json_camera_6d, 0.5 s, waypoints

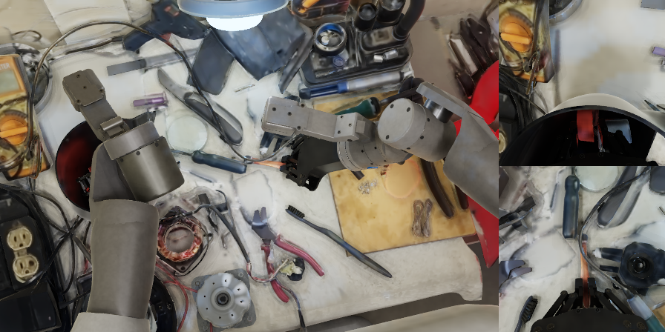R 57 -1 1000, -56 15 81, 18 -94 30, 7. L -210 12 955, -37 5 93, 84 -42 36, 27. Camera 965, 0 -31 -95
{"right": {"position": [0.057, -0.001, 1.000], "rotation": [-0.805, -0.318, -0.501, 0.182, -0.936, 0.303], "gripper": 0.007}, "left": {"position": [-0.210, 0.012, 0.955], "rotation": [-0.404, -0.907, -0.116, 0.836, -0.418, 0.356], "gripper": 0.027}}

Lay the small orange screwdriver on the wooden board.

{"right": {"position": [0.069, 0.018, 0.988], "rotation": [-0.810, -0.326, -0.488, 0.190, -0.932, 0.307], "gripper": 0.000}, "left": {"position": [-0.203, -0.005, 0.913], "rotation": [-0.382, -0.894, -0.235, 0.825, -0.445, 0.350], "gripper": 0.029}}
